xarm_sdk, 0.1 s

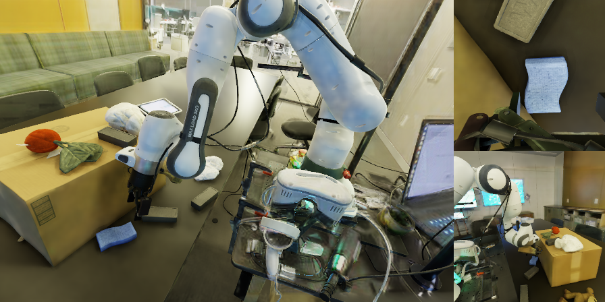R 536 237 108, 17 21 -96, -76 65 0, 80. Camera 180 661 691, 17 -84 -52, -95 -28 15
arm.set_servo_cartesian([535.9, 236.5, 107.8, 179.7, 15.8, -130.4])
arm.set_gripper_position(800)

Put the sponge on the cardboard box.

arm.set_servo_cartesian([537.6, 239.7, 97.9, 179.6, 15.7, -130.5])
